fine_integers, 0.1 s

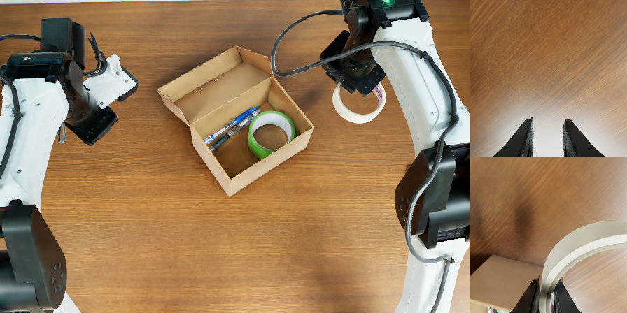R 461 -183 152, 16 1 -99, -72 -69 -12, 9. L 392 258 146, 18 1 -98, -67 -73 -13, 20. Camera 30 33 916, 36 -2 -93, -3 -100 1
46130,-18302,15192,-28100,12086,-2169,927,39162,25818,14605,-28391,11241,-2576,2026

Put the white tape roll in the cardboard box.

45452,-15486,18960,-27957,11911,-3046,0,38361,28796,15795,-28651,11425,-3098,1919
